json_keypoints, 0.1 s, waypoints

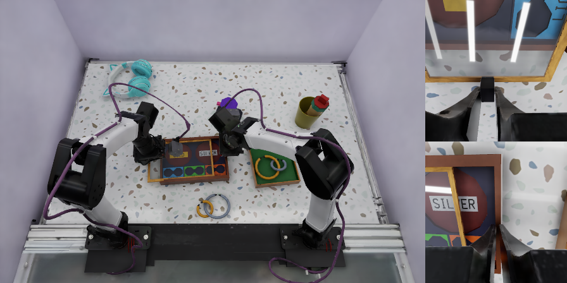R 287 -39 42, 39 11 -91, 8 -99 -8, 7. L 259 245 37, 1 -14 -99, -100 -8 0, 16. Camera -170 24 964, 48 -1 -88, 0 -100 1
{"right": {"points": [239.6, -51.3, 151.6, 285.9, -25.2, 43.2, 288.0, -52.2, 41.0]}, "left": {"points": [258.0, 261.3, 155.8, 241.3, 243.1, 37.0, 277.1, 246.1, 37.0]}}

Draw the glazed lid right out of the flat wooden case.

{"right": {"points": [238.0, -56.5, 151.4, 284.3, -40.5, 41.4, 285.8, -60.5, 41.0]}, "left": {"points": [251.7, 321.5, 160.3, 240.5, 312.8, 40.7, 260.5, 314.2, 40.5]}}
